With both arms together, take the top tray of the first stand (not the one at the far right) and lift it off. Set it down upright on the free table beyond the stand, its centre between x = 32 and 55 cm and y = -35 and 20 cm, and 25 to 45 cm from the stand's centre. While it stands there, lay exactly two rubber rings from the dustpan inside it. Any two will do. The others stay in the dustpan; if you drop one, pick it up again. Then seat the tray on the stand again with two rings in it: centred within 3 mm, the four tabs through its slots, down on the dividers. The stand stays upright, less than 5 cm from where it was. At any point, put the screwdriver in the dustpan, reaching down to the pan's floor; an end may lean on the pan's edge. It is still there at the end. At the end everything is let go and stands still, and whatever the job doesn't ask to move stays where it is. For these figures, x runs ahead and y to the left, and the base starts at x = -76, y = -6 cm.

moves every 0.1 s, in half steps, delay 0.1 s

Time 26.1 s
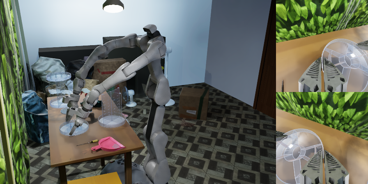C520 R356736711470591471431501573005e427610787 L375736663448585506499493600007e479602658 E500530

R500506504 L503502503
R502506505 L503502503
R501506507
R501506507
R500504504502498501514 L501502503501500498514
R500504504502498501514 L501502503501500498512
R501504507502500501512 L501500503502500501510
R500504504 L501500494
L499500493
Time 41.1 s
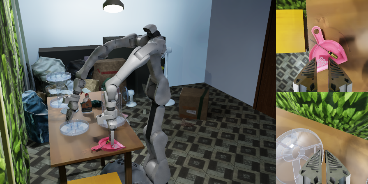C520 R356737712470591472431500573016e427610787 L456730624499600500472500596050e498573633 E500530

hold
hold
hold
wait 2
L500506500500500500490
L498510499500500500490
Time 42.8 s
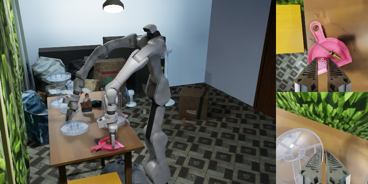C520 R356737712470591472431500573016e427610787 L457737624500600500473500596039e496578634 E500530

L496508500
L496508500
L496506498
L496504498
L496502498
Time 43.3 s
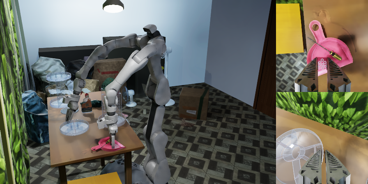C520 R356737712470591472431500573016e427610787 L457738624500600500473500596039e495579635 E500530

L496500498
L496500498
L496500498
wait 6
L496500498
L495500498
hold
hold
L502500501501500498468
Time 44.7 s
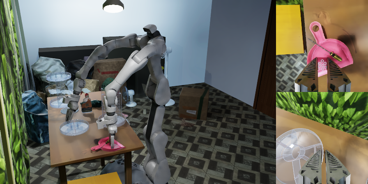C520 R356737712470591472431500573016e427610787 L456738623500600500472500596039e495579635 E500530

L502500501501500498468
L503500503501500498486
L503500503500500500506
L502500501500500500505
hold
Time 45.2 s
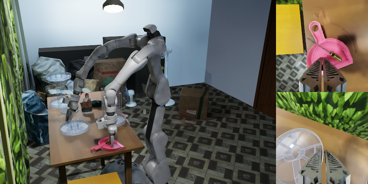C520 R356737712470591472431500573016e427610787 L456738624500600500473500596003e495579635 E500530

hold
L498490499
L500480500
L500448500
L501422498
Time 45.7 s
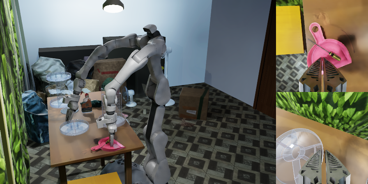C520 R356737712470591472431500573016e427610787 L456736624500600500473500596003e495578635 E500530

L497444497
L498478495
L503496497
L504498500
L504500500
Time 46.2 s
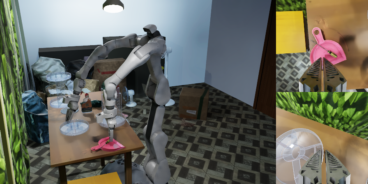C520 R356737712470591472431500573016e427610787 L456727624500600500473500596003e498571633 E500530

L504500500
hold
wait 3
L500506500500500500540
L499510502500500500540
L501514503500500500533
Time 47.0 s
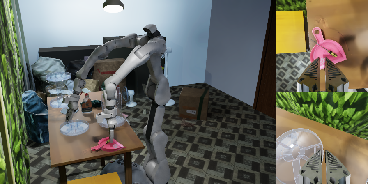C520 R356737712470591472431500573016e427610787 L456727624500600500473500596030e499571633 E500530

L498516504500500500515
L496516505500500500507
L496512505
L494506504
L494504504
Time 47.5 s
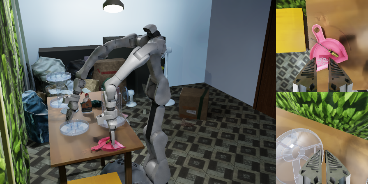C520 R356737712470591472431500573016e427610787 L457730624501600500473501596053e498573633 E500530

L494502504
L494502504
L494502504
L497502503
hold
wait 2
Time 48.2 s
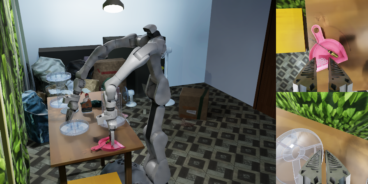C520 R356737712470591472431500573016e427610787 L457730624500600500472500596053e497573633 E500530

hold
L498506499500502500464
L498510499500502500464
L499514497500500500482
L499514497500500500505
L500514496
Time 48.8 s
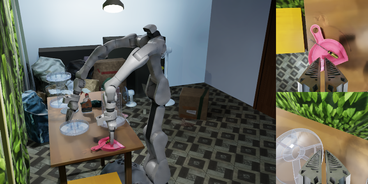C520 R356737712470591472431500573016e427610787 L456732624500600500473500596015e496575634 E500530

L500514496
L500514496
L501514498
L501514498
L501514498
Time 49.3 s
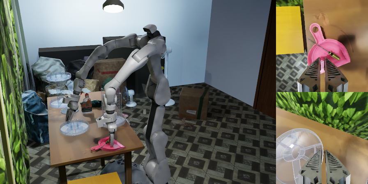C520 R356737712470591472431500573016e427610787 L456736624500600500473500596016e495577635 E500530

L502512496
L501508498
L501506498
L499506497
L503504497
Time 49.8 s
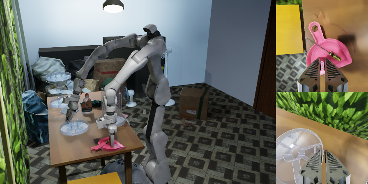C520 R356737712470591472431500573016e427610787 L456738624500600500473500596016e494579635 E500530

L509502500
L513500501
L514500498
L513498495
L515498496
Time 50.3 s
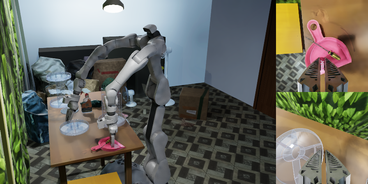C520 R356737712470591472431500573016e427610787 L457738625500600501473499596016e495579635 E500530

L511498494
L505498493
L503498493
L503498493
L503498493
L503498493
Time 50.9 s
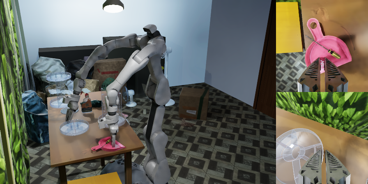C520 R356737712470591472431500573016e427610787 L459738625500600501473499596016e496579634 E500530

L502500495
hold
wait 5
L498494499
L496490498
L499490493500496500500
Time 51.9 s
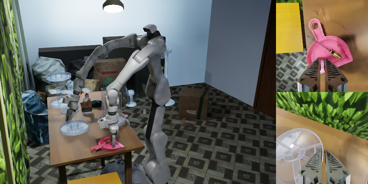C520 R356737712470591472431500573016e427610787 L459738624500600500473500596016e497578634 E500530

L506494487500494500500
L509494484501492498500
L508496486501492498500
L506498487500492500500
L506502487500490500500
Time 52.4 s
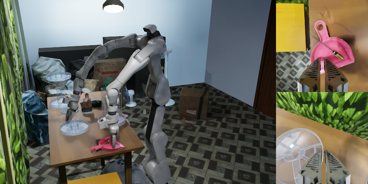C520 R356737712470591472431500573016e427610787 L459736621500600500469500595016e498578633 E500530

L507504484500490500500
L505504489500494500500
L505508498
L504510502
L503510503
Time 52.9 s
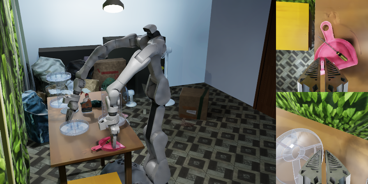C520 R356737712470591472431500573016e427610787 L460737617500600499464501593016e499578632 E500530

L502510505
L503508508
L507506510
L509504510
L512502507
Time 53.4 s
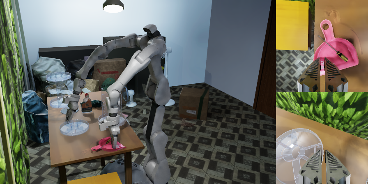C520 R356737712470591472431500573016e427610787 L461738618500600499464501593016e499579632 E500530

L509500504
L505500502
hold
hold
hold
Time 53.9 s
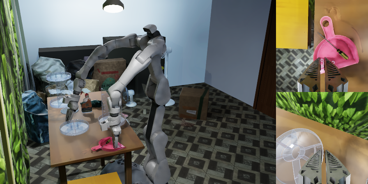C520 R356737712470591472431500573016e427610787 L463738619500600500464500593016e500579632 E500530

hold
L501500503500500500491
L499500502500500500491
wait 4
L500490500
L500480500
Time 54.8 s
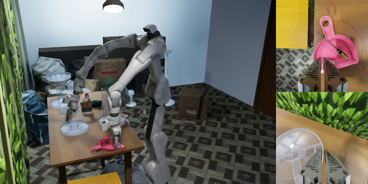C520 R356737712470591472431500573016e427610787 L462738619500600499464500593010e500578631 E500530

L502448501
L504424502
L497446501
L496478500
L503498503
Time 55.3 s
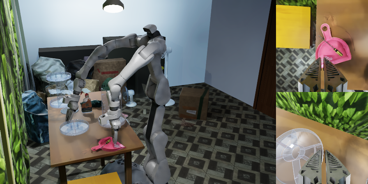C520 R356737712470591472431500573016e427610787 L462727618499600499464501593010e504570629 E500530

L505500504
L505500504
L503500503
hold
hold
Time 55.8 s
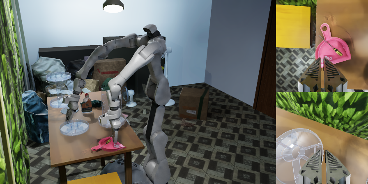C520 R356737712470591472431500573016e427610787 L462727619500600499464501593010e504570629 E500530

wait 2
L492484509
L482470521
L463474539501508503500
L449484552502516505500
L451490553499518506500
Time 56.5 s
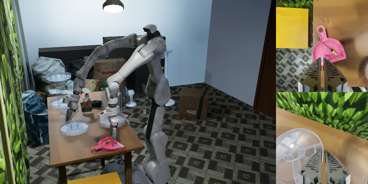C520 R356737712470591472431500573016e427610787 L459723624500600500466500594010e503568630 E500530

L449496552499516506500
L445498555499516506500
L444500558500516504500e474512515
L464504541499510502500e483514508
L477510538499510502500
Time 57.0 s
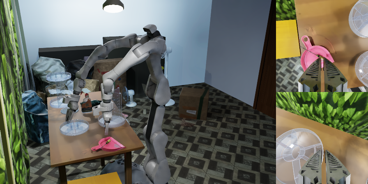C520 R356737712470591472431500573016e427610787 L445721637494600500479498598010e498567634 E500530

L466508548499512502500
L447502560500514504500
L464502541500510504500
L465504539500510504500
L456504551500512504500
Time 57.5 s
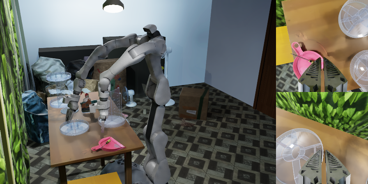C520 R356737712470591472431500573016e427610787 L438722647492600501487498599010e492569638 E500530

L446502559500514504500
L462504542499510502500
L464504543501512503500e482518516
L459504554500514504500e481520518
L460508557498514504500
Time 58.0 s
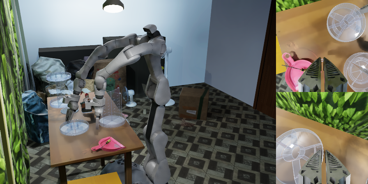C520 R356737712470591472431500573016e427610787 L425721660488599502499498600010e485571645 E500530

L473508541499510502500
L466504542501510503500
L458504551501512503500
L451502562500516504500
L467504545501512503500
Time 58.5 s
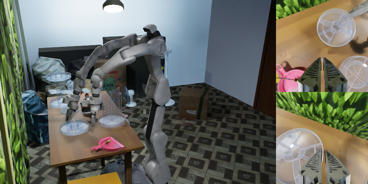C520 R356737712470591472431500573016e427610787 L416722670486599502507499600010e480574651 E500530

L467504545501510503500
L458504551498512504500e479522532
L452502564500516504500e476526540
L475508542499510502500
L473518543501512503500
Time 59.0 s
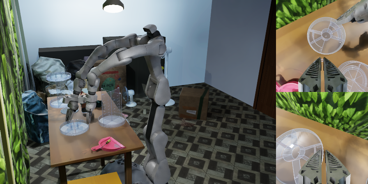C520 R356737712470591472431500573016e427610787 L406721681483599503517500599010e474577660 E500530

L460524552500516504500
L459526558500516504500
L475520546501512503500
L487530529
L493538516
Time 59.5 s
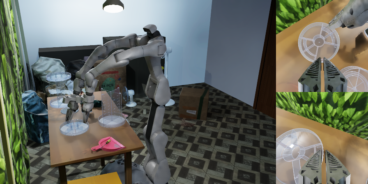C520 R356737712470591472431500573016e427610787 L398726690480598505527500596010e470582670 E500530

L499540513
L500534511
L498528510
L498522510
L499520508
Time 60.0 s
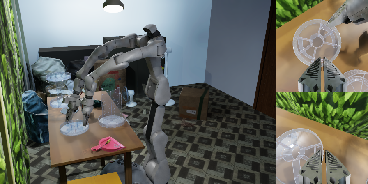C520 R356737712470591472431500573016e427610787 L397733692481598505527500596010e469588676 E500530

L497518507
L497516507
L499516508
L499516506
L500512504
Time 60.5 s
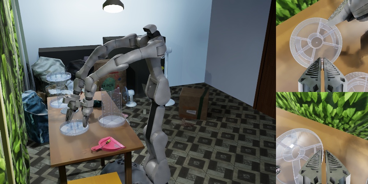C520 R356737712470591472431500573016e427610787 L396736693481598505527500596010e469591679 E500530

L500506504
L498504504
L498504504
L499504502
L501504503
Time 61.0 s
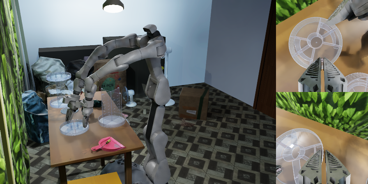C520 R356737712470591472431500573016e427610787 L396737693481598505527500596010e469592679 E500530

hold
hold
hold
L500500500500500500508
L500500500500500500508
L500500500500500500506
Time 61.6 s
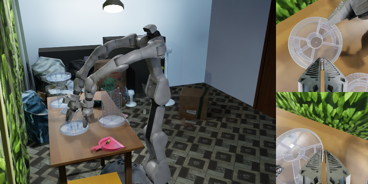C520 R356737712470591472431500573016e427610787 L396737693481598505527500596013e469592679 E500530

hold
hold
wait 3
L500480500
L501460498
L509434484
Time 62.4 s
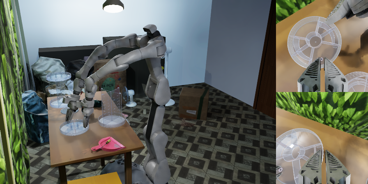C520 R356737712470591472431500573016e427610787 L397736694481598505528500596015e469591677 E500530

L523422468499502497500
L534440452499510497508
L542464444497514497508e525460434
L546480444497514497505
L551488448498514495506
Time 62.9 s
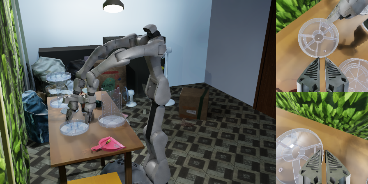C520 R356737712470591472431500573016e427610787 L405724686483598506536501593022e472579664 E500530

L553492445497514497506
L548492445497512497500
L548492447497512497506
L548492447497512497506
L547494448499512497500e534488454
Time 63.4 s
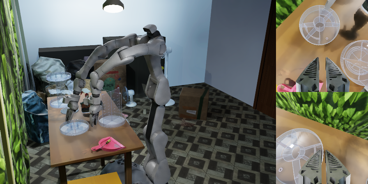C520 R356737712470591472431500573016e427610787 L419723673488599505548502588030e478574653 E500530

L547494448499512497506e536490453
L554496447498512495506
L555496445498512495500
L549494447497512497507
L547492448497514497506
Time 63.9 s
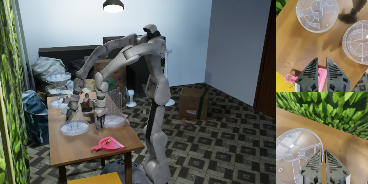C520 R356737712470591472431500573016e427610787 L432724660492600504558501581037e486571644 E500530

L546492450499512497500
L544492449499512497506e539490465
L547492448499512497506e541492466
L553496449497512497500
L551498448497512497507
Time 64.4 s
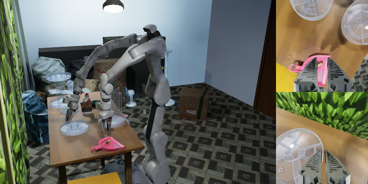C520 R356737712470591472431500573016e427610787 L445723647496600502568501573045e494568637 E500530

L542496453499514497507
L538496458499512497500
L523494473498508499500
L513506480
L512516483500504500500e511514490
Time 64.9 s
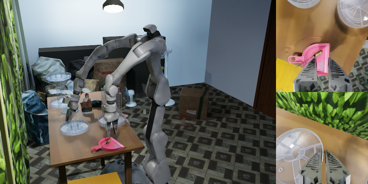C520 R356737712470591472431500573016e427610787 L456724637499600500576501565051e500566633 E500530

L514520484
L516520489
L511514490501500498500
L511512490
L508512491498502499500
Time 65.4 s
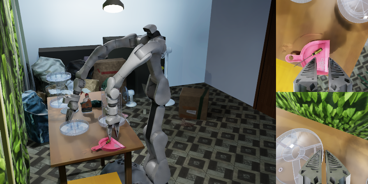C520 R356737712470591472431500573016e427610787 L458728635499600501577500564051e501568631 E500530

L508512492
L508510492
L506510492
L503506493
L502504495
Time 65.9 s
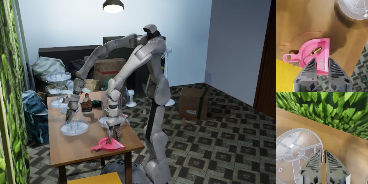C520 R356737712470591472431500573016e427610787 L460730634500600500578500563051e501570631 E500530

L502502495
L502500495
L500500496
L500500496
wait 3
L499504497500502500466
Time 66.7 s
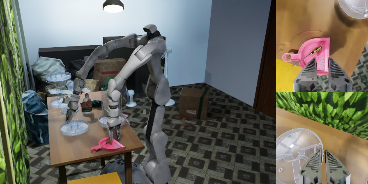C520 R356737712470591472431500573016e427610787 L460730633500600500578500563051e501570631 E500530

L499510497500502500466
L502514501501500498483
L503516503501500498505
L502514505
L500514504
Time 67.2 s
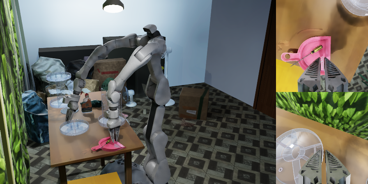C520 R356737712470591472431500573016e427610787 L461733632500600499578500563016e500572631 E500530

L498514504
L498514504
L498514505
L496514505
L496508505
